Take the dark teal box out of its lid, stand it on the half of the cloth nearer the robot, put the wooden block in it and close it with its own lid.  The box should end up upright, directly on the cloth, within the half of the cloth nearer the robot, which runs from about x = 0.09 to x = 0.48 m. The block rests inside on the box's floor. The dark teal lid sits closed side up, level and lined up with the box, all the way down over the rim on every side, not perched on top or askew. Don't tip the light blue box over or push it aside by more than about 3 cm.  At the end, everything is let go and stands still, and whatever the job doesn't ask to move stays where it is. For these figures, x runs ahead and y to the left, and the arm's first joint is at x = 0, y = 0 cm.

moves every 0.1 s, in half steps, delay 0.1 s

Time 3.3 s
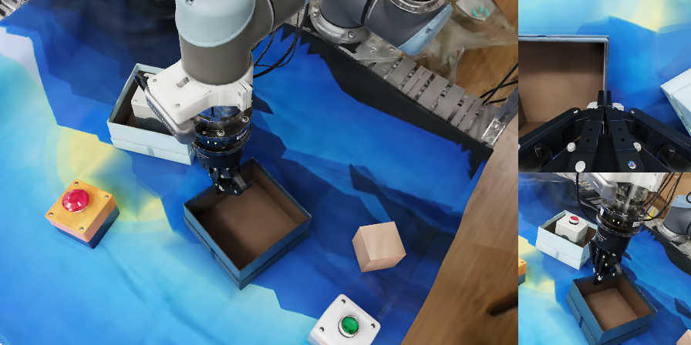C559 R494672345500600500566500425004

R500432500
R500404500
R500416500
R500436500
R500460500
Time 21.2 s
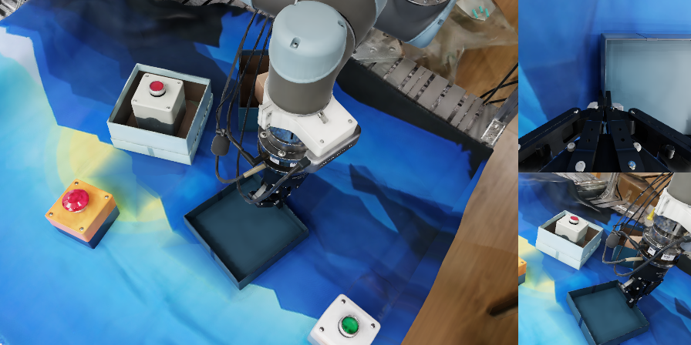C559 R519680343501600500576499565003

R500438500
R500426500
R500438500
R500456500
R500474500
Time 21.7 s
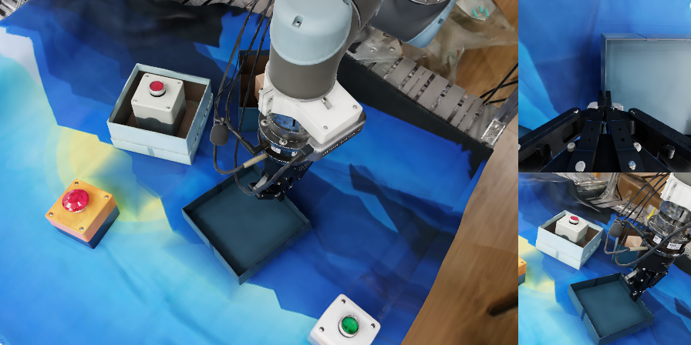C559 R519673343501600501576499565003

R500486500
R500492500
R500494500
hold
hold
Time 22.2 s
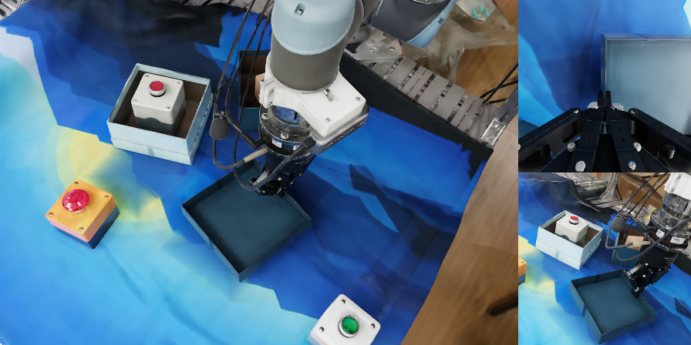C559 R519670343501600500576499565003

hold
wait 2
R511464526500514500497
R521424552500530500497
R540406598500546500497
R554398636500558500497
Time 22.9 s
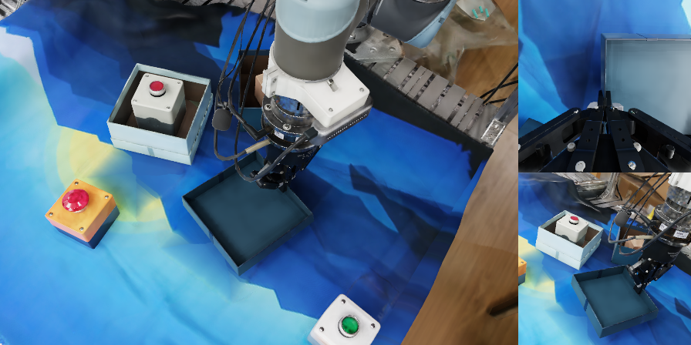C559 R520666346500600500579500561003

R568412665500566500497
R577430685500570500497
R581452697500572500497
R582468702500574500497
R579488691500566500497
